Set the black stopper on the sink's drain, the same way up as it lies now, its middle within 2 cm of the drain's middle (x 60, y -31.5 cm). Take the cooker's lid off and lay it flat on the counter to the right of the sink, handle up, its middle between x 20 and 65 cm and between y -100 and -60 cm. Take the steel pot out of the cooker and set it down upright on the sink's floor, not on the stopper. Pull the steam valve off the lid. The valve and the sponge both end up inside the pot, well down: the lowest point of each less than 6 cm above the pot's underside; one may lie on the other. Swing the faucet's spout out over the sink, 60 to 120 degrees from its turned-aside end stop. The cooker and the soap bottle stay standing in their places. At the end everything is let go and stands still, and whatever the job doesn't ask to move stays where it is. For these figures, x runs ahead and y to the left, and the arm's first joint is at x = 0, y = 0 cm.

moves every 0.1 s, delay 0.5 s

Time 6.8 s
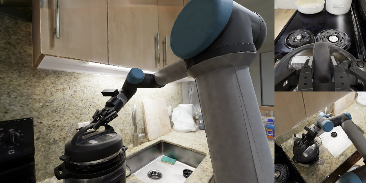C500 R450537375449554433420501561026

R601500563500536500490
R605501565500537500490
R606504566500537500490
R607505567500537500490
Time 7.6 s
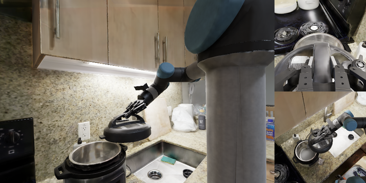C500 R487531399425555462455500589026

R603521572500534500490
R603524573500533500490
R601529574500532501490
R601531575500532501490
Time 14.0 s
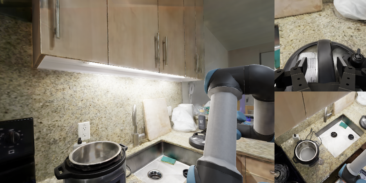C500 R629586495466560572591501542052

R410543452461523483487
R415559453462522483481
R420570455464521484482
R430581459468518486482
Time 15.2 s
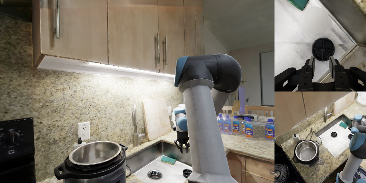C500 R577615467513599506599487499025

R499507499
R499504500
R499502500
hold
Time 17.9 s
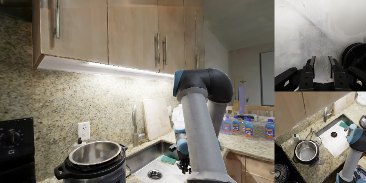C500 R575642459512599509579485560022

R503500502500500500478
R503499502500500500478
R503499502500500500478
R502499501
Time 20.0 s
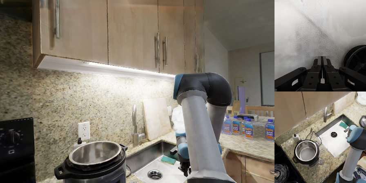C500 R577647459512599509578485561001

R535477510501502499510
R535482510501502500510
R532487510501502500506
R524491508
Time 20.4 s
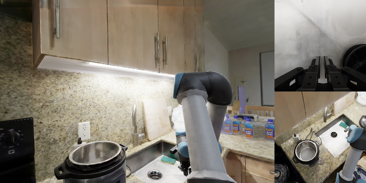C500 R577645459512599509578485561009

R516493506
R510494504
R506495503
R504495503
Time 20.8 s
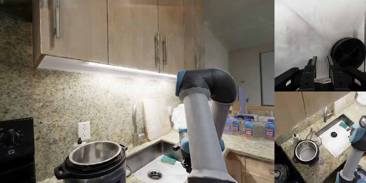C500 R584640461512599509578485560019

R502496503
R501497502
R500498501
hold
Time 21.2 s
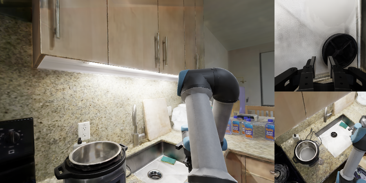C500 R588639462512599509579485559022

hold
hold
hold
hold
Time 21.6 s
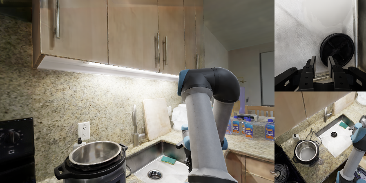C500 R589638462512599509579484559022

R499509502
R498517505
R499523505
R500528505
R500526504
R501524503
R500518502
R500512501
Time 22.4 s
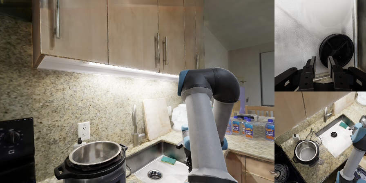C500 R589639463512599510579484559022

R500508500
R500505500
R500504500499500500478
R500503500499500500478
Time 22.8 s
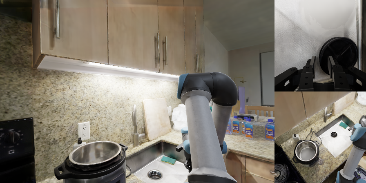C500 R589644464512599510579484559022

R500503500499501500478
R500502499
R499502499500500500487
R499501499500500500493
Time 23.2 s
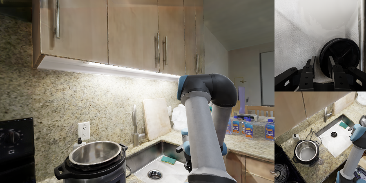C500 R589646464512599510579484559022

R499501499500500500493
R499501499500500500493
hold
hold
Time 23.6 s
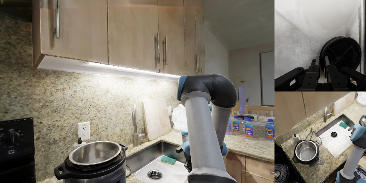C500 R589647464513599509579484559007

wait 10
R499490499
R499480499
R491471497
R484464497
R463469494
R445475491
R422483490
R405489489
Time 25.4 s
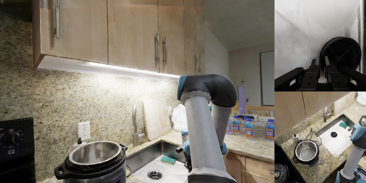C500 R589645464513599509579484559007

R393493493
R386496497
R384497503
R385499509
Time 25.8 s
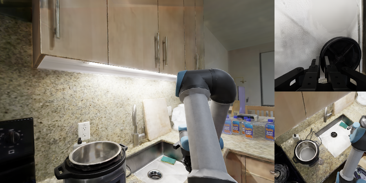C500 R582639464513599509579485559007

R396501512
R406502513
R426502512
R442502510
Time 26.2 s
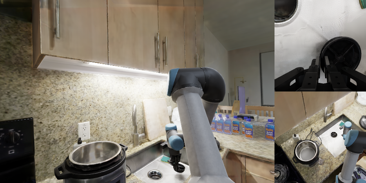C500 R557637462513599509579485559007

R462501506
R477500504
R487500502
R494500500
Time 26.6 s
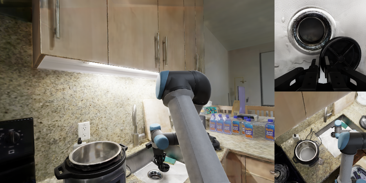C500 R532637465513599509579484559007

R497500500
hold
hold
hold
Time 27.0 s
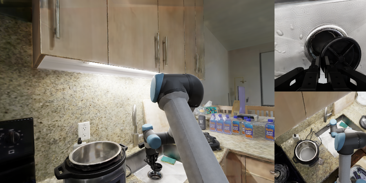C500 R521638467513599509579484559007

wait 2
R497508500
R493517500
R493524500
R493527500
R495522500500500500515
R497515501500500500515
R499509501500500500515
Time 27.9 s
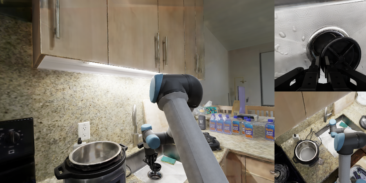C500 R520639467513599509579484559007

R499504501500500500515
R500502501500500500510
hold
hold
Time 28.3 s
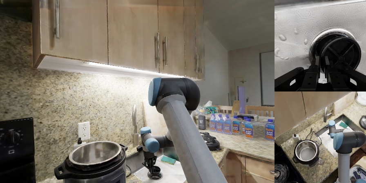C500 R518644467513599509579484559007

hold
hold
hold
hold
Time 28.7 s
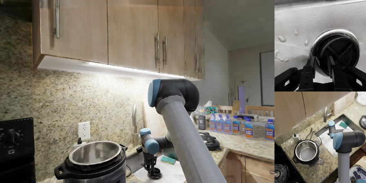C500 R518646467513599509579485559022

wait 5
R500490500
R500481499
R504475506503499500500
R509472512506499500500
R522476528511498499494
R534481543516497498494
R548487561522495498489
R557490575527494497489
R563496585529494497488
R565499592530494496490
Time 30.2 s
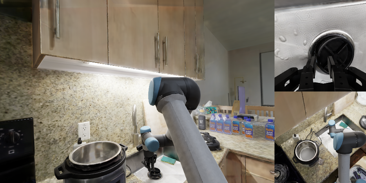C500 R519641469513598512579483559022

R563503594529494497490
R560505594528494497492
R553506586525495497493
R546507577522496497495
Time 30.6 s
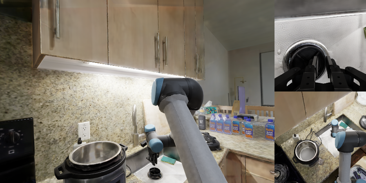C500 R528638482513595527577472558014

R536506561517497498500
R528506547513497498500
R518504531508498499500
R511503518505499499500
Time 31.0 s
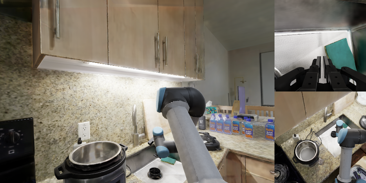C500 R545638507514584553572455552004

R506502510
R504502505
R502501502
R502501501
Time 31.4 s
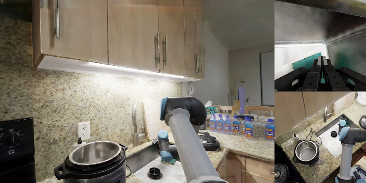C500 R553639521514575564570447548001

hold
hold
hold
hold
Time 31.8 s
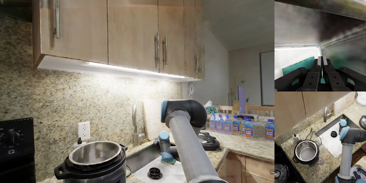C500 R554640524514574566570445547001

hold
R502507505
R504514511
R504519514
R504523514
R503522511
R501520507
R501514504
R500509502
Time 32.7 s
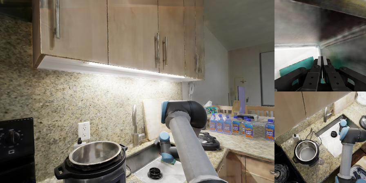C500 R556642525514574566570445546001

R500505501
R499502501
hold
hold
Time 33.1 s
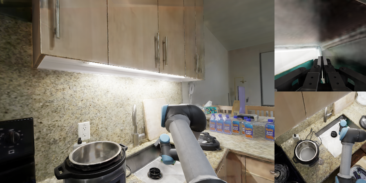C500 R556647528514574566570445546001

R495500494
R491500488
R484500476
R479498467
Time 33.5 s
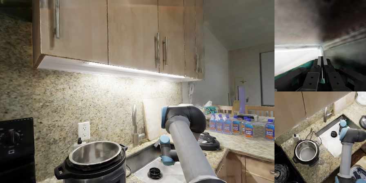C500 R556648528514574566570445546001

R476497459
R475497454
R478495458
R482493463
R488482473499499500514
R494472482499499500511
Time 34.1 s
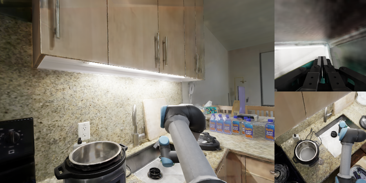C500 R553649522514574566570445547001

R500470488495495499520
R503472491492492499520
R508478490485485498524
R511484489480480496519
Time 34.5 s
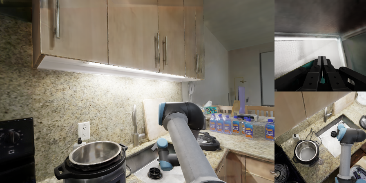C500 R549648514514574566570445547001

R514487487475475495529
R517489485471471495525
R518489484468469494533
R519488484467467494528
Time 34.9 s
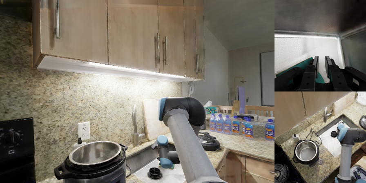C500 R548642510512577563567447552018

R519487484467467494533
R519487484468468495527
R518487485471471495527
R516488487474474496520
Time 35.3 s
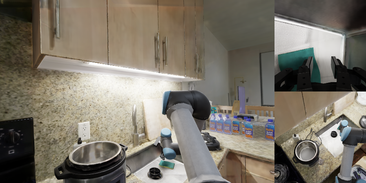C500 R552641507503589546551459575040

R513488490480479497517
R511490492484484497512
R507493494489489498507
R505496496493494499500
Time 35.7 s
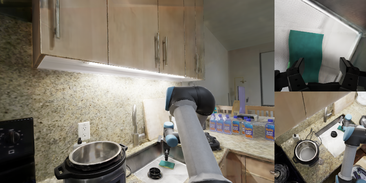C500 R556640503499598520527481595068

R503498497496497499500
R502499498
hold
hold
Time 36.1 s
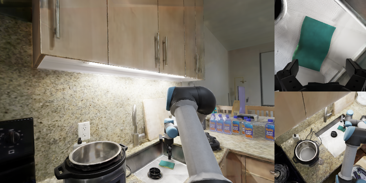C500 R559637501499600504511496599082

hold
hold
hold
hold
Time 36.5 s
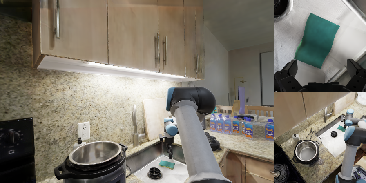C500 R560637500500600500507500600085

R498501500500503500500
R496503499500507500500
R493507498500514500500
R490511497501520500500
R487514495501524500500
R485516494500527500500
R485517494500526500500
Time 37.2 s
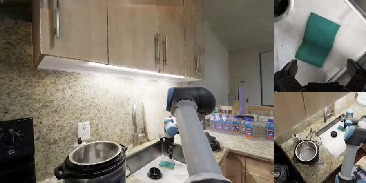C500 R560637500500600499508501600085

R485517494500524500500
R488524495500519500500
R490530496500514500500
R493532497500509500500
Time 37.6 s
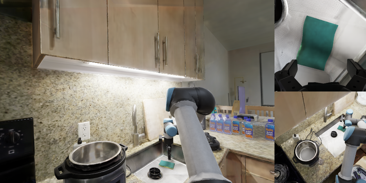C500 R558639500500600500525500597085

R495532497500505500500
R496524498500503500500
R497516498
R497510498
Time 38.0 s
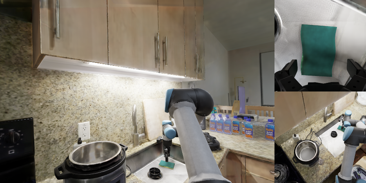C500 R555643499500600500543500590085

R497506498
R497504498500500501460
R497503498500500501460
R497502498500500501460
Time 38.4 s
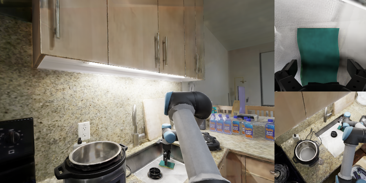C500 R555649498501600500546500589085

R498501499
R499501499500500500460
R499500500500500500460
R500500500500500500460
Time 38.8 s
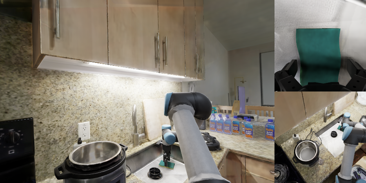C500 R555651498500600500547500588085

R500500500499500500460
R500500500499500500460
hold
hold
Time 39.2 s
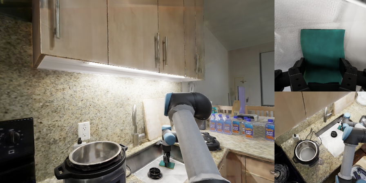C500 R554651498500600500547500588056

hold
hold
hold
hold
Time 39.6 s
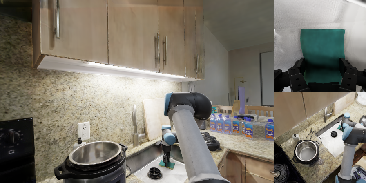C500 R554651498500600500547500588056

hold
hold
R501489501
R501478501
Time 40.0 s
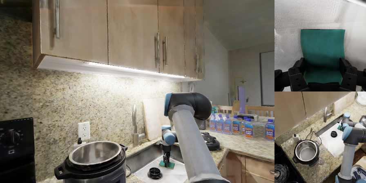C500 R554651498500600499547501588056

R498456496501501500490
R496436492
R487421477501505500490
R479413462501508500490
R471411446500512500490
R464412434500515500490
R460414426500516500490
R458416422500517500490
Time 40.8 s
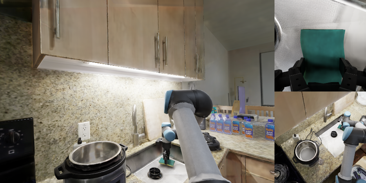C500 R553641497500600500548501588056

R457417420500518500490
R457418419500518500490
R456418418501518500490
R456418417501518500490
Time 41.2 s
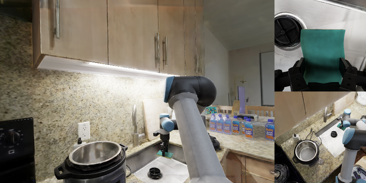C500 R547623486500600500555501584056

R456419417501518500490
R456419417500518500490
R454422416500518500490
R451425415500518500490
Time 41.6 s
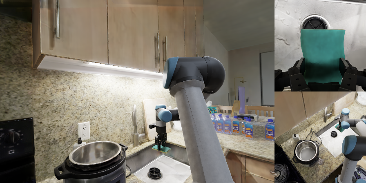C500 R535601466500600499568501573056

R445431414500518500490
R441436414500518500490
R434445413500518500490
R429452413500518500490
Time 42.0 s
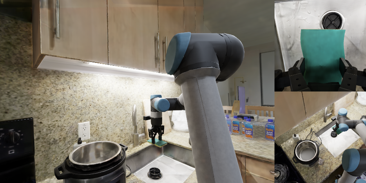C500 R526584449500600500577500564056

R423462414500518500490
R419470415500518500490
R415478418501518500490
R411485419501517500490
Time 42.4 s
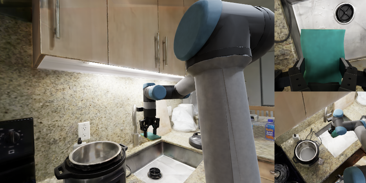C500 R510565427500600500587500550056

R410490422501516500490
R410494424500516500490
R418496432500514500490
R426498439500513500490
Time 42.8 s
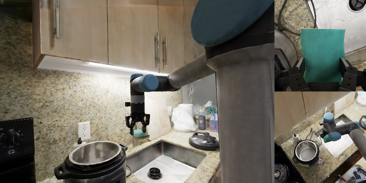C500 R494558409500600499592500538056

R442498451500510500490
R454499462500508500490
R470499475500505500490
R482499485500503500490
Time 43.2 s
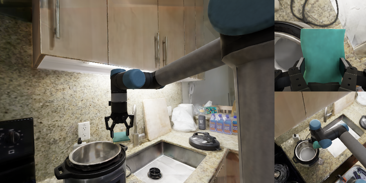C500 R469555389500600500597500523056

R491499492
R496499496
R498499498
hold
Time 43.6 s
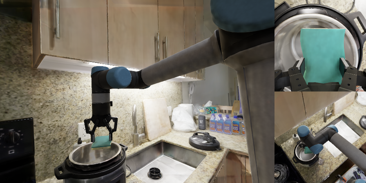C500 R457555378500600500599500516056

hold
hold
hold
hold
